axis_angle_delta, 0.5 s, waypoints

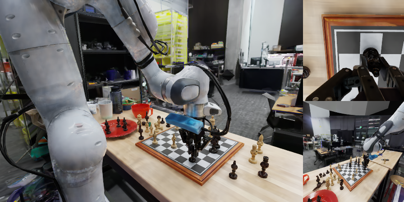R 401 -74 60, 1 0 -100, 0 100 0, 21. Camera -100 -405 431, 64 73 -26, 75 -66 -3

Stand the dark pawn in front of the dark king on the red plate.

position: -2.1 10.4 9.9; rotation: -0.03 0.05 -1.00 5.2; gripper: 0.0
